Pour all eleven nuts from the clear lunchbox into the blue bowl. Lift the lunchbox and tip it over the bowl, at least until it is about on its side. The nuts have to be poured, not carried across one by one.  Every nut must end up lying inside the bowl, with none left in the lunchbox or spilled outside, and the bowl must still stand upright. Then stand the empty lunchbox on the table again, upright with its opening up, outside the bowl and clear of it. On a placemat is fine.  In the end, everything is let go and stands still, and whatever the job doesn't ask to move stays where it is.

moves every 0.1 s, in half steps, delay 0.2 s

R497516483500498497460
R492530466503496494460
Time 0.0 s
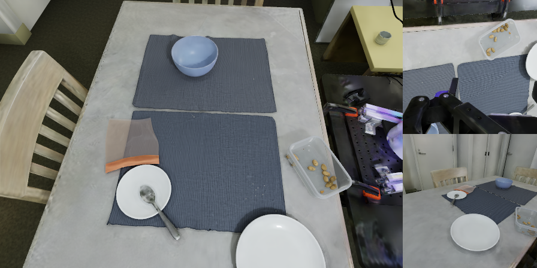C563 R581558334497598480483479404088e697497310

R487550448504492490460
R480560432506492489460
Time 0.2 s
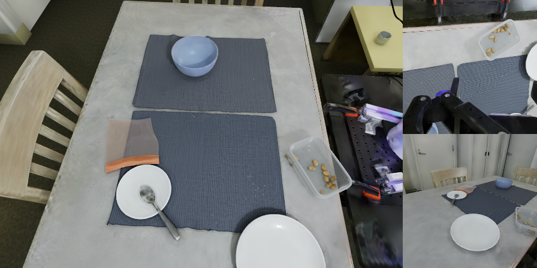C563 R582558334498598480484479404082e697497310

R478568426506492489468
R480550443503496492477
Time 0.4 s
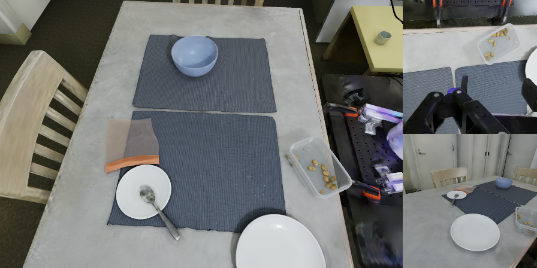C563 R581563329502598481487482403059e696496311

R482552445503494492486
R482552442503494492495
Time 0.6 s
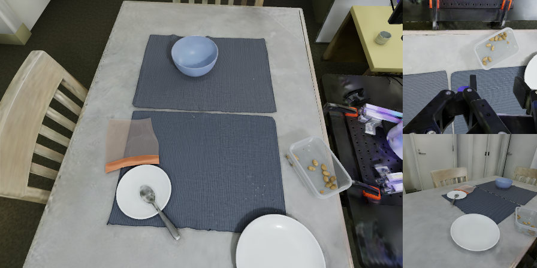C563 R580568324506598483489484402040e694494312

R479560433504494490500
R482548445504496490500
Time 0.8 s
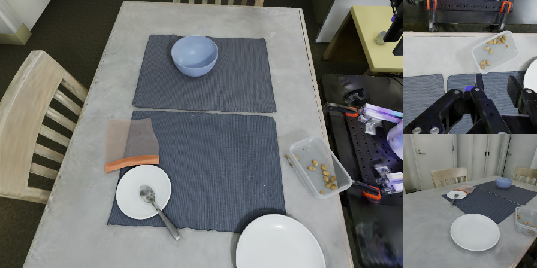C563 R579571320509598483491484402035e692493313

R482552445504494490500
R482556442506494489500
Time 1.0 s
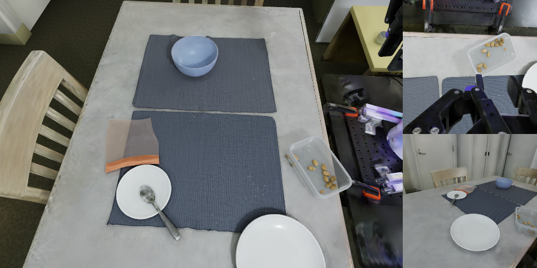C563 R579575317511598485493485401035e690492313

R480564435504492487500
R483552446504496490500
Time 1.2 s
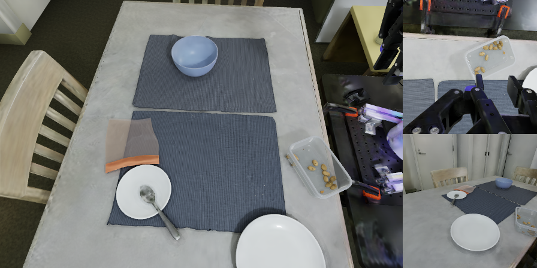C563 R578578313514598486495487401035e686490314

R483554446504494487500
R482558445504494487500
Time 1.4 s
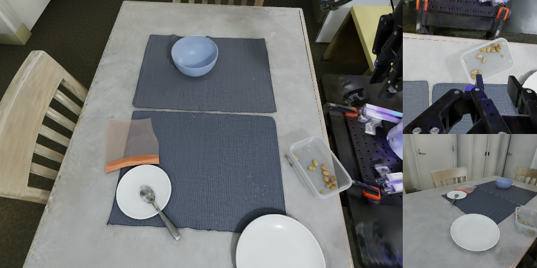C563 R577583309518598488497488401035e682488314

R480564435506492486500
R482552448504494487500
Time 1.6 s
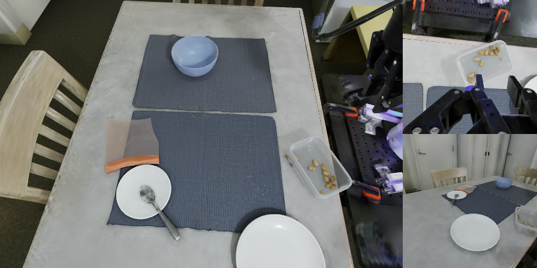C563 R577588305522597490500490401035e676485314

R482554445506492486500
R480556443504490484500
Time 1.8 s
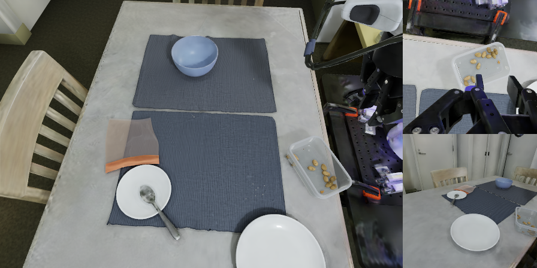C563 R576592301525597492502491400035e672483314

R476564436506488483500
R478550446506492486500
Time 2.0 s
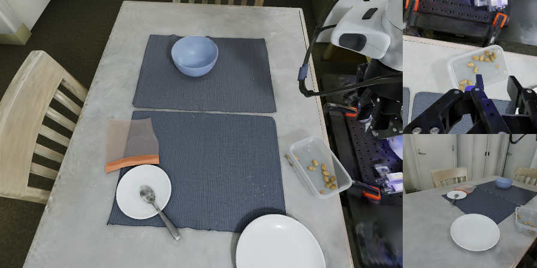C563 R576596298528596494505493400035e666482314

R478556446506492483500
R479562445506490480500
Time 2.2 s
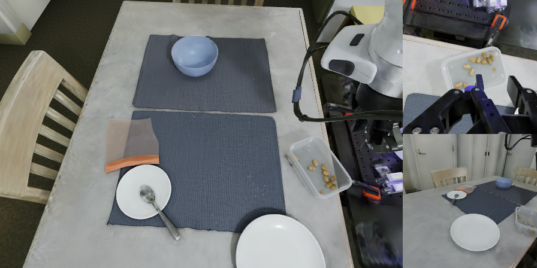C563 R576600294532595497508494401035e660480313

R479570439509486477500
R480556449507490482500
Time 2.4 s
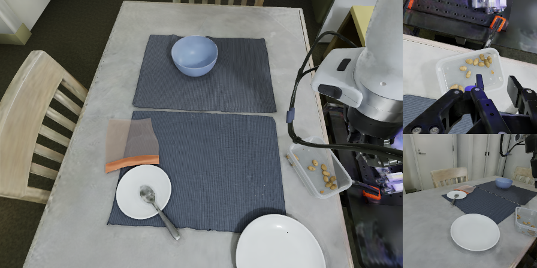C563 R576605291536593499511495401035e652479312

R482564450509488480500
R483568458510486479500
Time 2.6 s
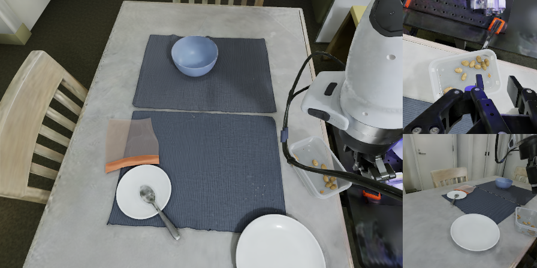C563 R576611286542591503516496401035e642479309

R483570460511482477500
R483552472510486484500
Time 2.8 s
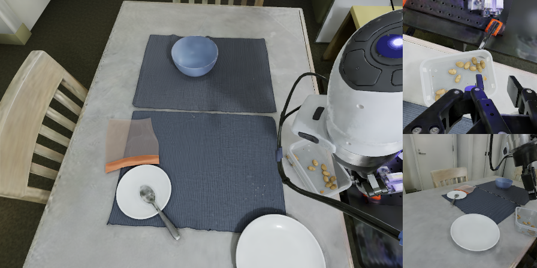C563 R576614284545589505518496402035e636480308

R486548480511486483500
R487540487511488483500
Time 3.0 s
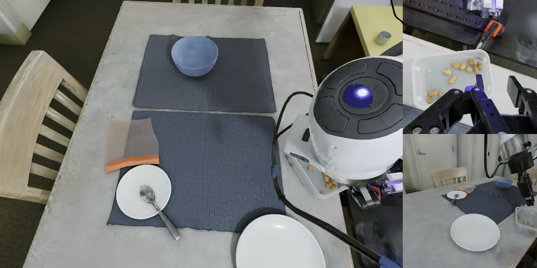C563 R576620281551586509523497403035e627482305

R492536491511488483500
R494530491511488483500
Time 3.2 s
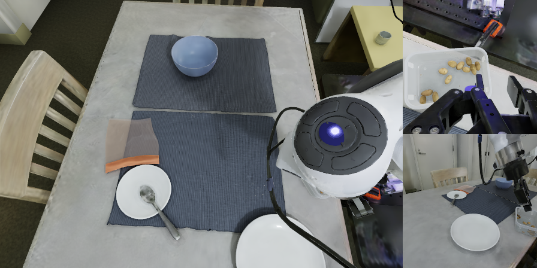C563 R576624280554584512526497404035e620484304

R493524493511490486500
R493514496510492490500
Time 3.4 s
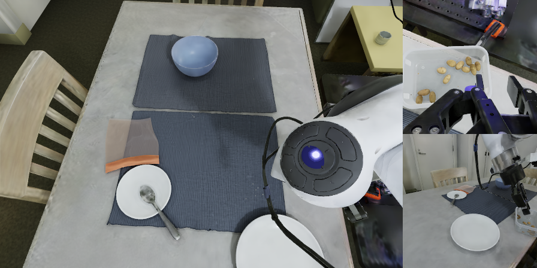C563 R576626279556582514529497404035e617485302

R493510499509492492500
R496506501509492492500
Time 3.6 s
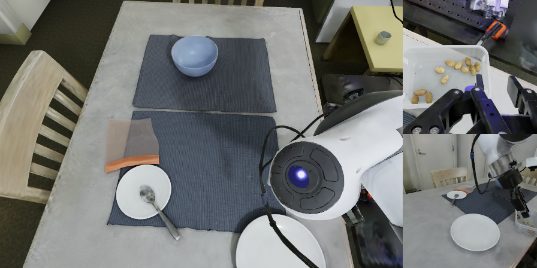C563 R576629278558580517531497405035e613487301

R497506503510492490500
R497508503510492490500
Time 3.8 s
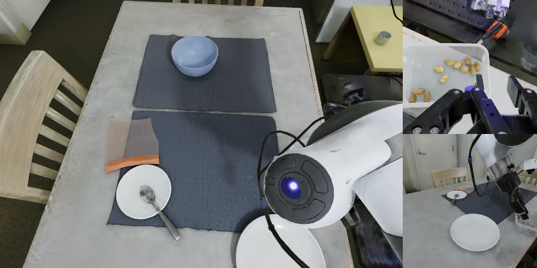C563 R577630278560578519533498406035e610489300

R496508501509492492500
R493504501506494494500
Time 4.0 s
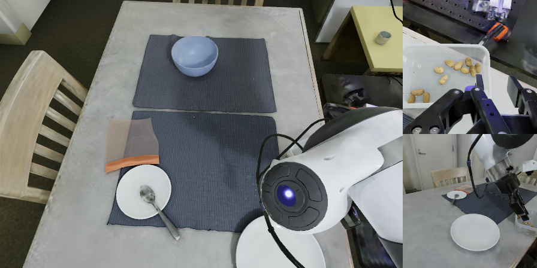C563 R577631278561576521534498406035e608490300

R493498501506496497500
R492492503506498497500
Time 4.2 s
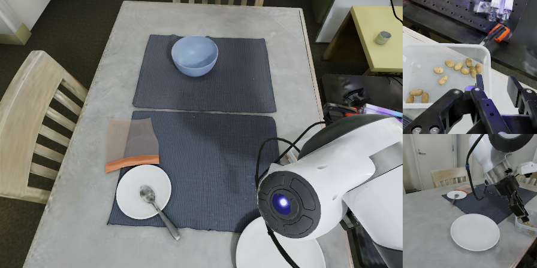C563 R577633278562575522536498407035e606491299

R492488503504498499500
R492488503
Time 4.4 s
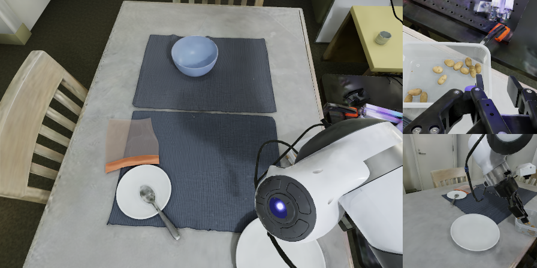C563 R577633278562575522536498407035e606491299

R493490504
R494492503
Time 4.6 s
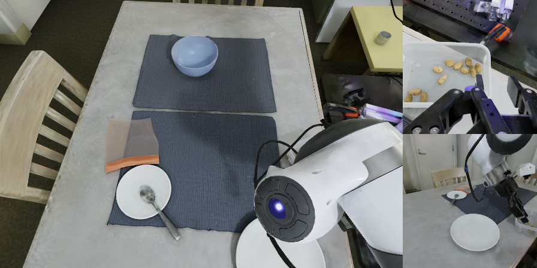C563 R577633278562575522536498407035e606491299

R496494501
hold
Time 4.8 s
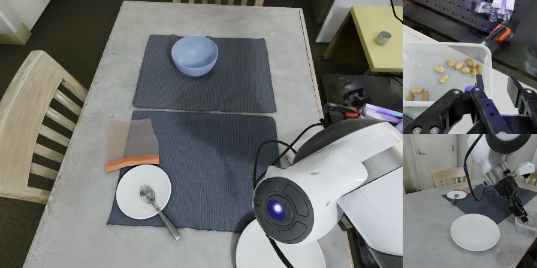C563 R577632278562575523537498407035e606491299

hold
hold
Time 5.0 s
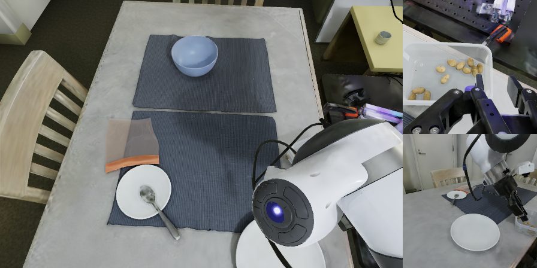C563 R576631278562574524537499407035e606491299

hold
hold
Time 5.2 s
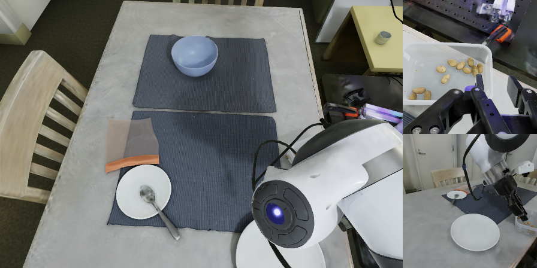C563 R576631278562574524537499407035e606491299

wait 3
R507514504
R514528506500504500500
R518542507
R520550509
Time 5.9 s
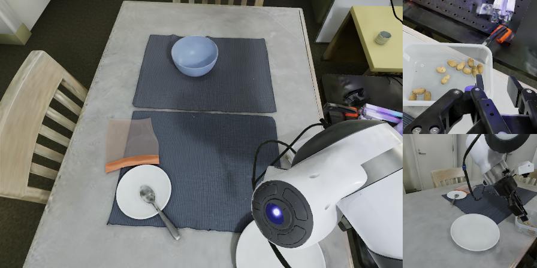C563 R577632279563574524536500407035e605492299

R518550507
R517544506499504504500
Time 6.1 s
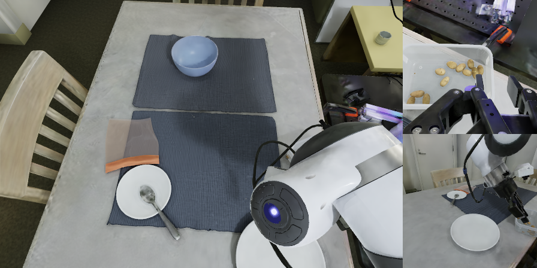C563 R578634279564573524536500407035e604493298

R511532506
R508526506
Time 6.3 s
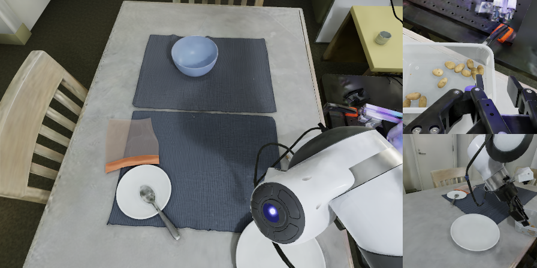C563 R579638279564573524535499406035e602494298

R508524506
R508524506
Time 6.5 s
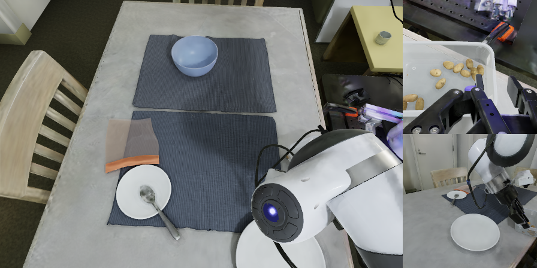C563 R580640279565573523535500406035e601495298

R510526507
R510528507
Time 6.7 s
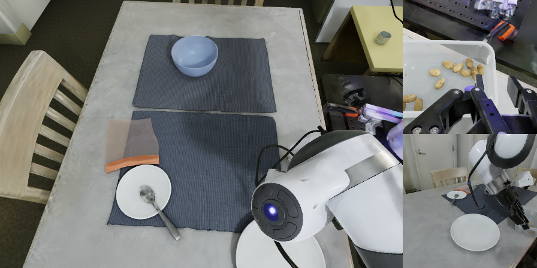C563 R580640279564573523534500406035e600495298

R508524509
R507518507
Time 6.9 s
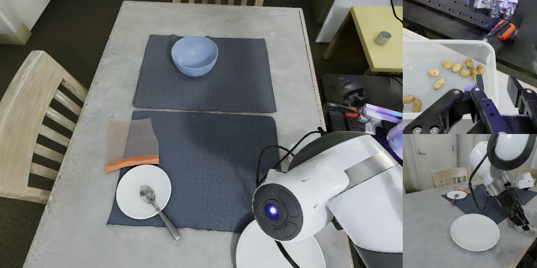C563 R581642279564573523534499406035e600495298

R504512507
R501508507
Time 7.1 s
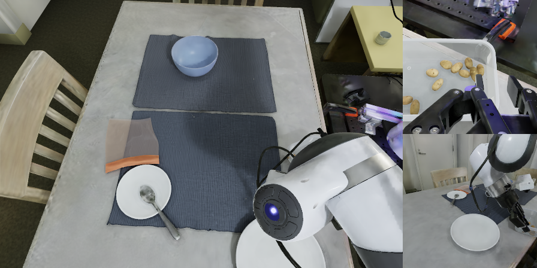C563 R581643280565573523534499406035e599496298

R501508507
R501506507
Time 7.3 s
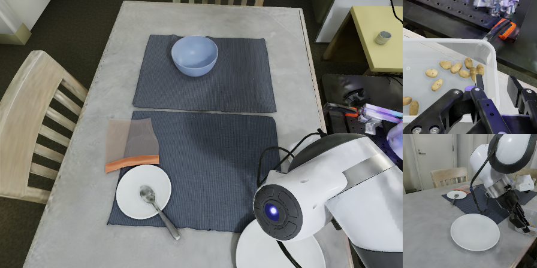C563 R581643280565573523534499406035e599496297

R503502506
R501498504
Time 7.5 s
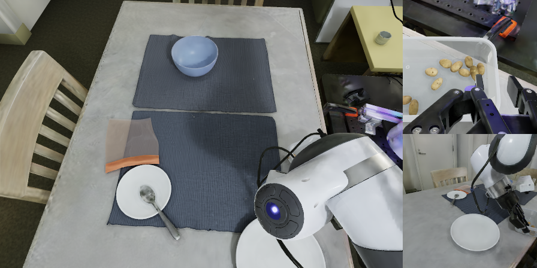C563 R581644280564574523534499406035e599496298

R500496503
R500494500
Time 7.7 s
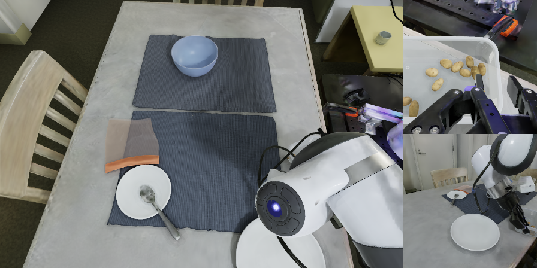C563 R582645280564574522534499406035e599496298

R500494500
R500494500
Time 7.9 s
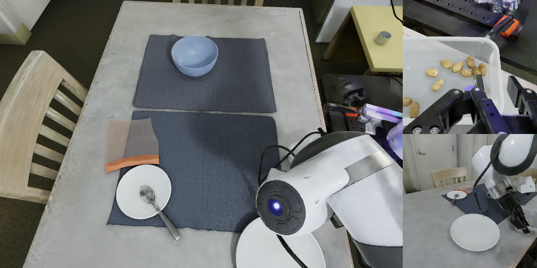C563 R582645281563574522534500406035e599496298

hold
hold
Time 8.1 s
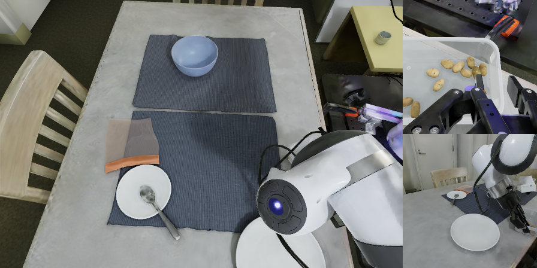C563 R581644281563574522534500406035e600495298

hold
hold
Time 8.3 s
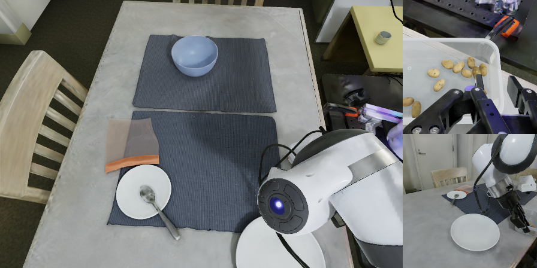C563 R581644281563575522534500406035e600495298

hold
hold
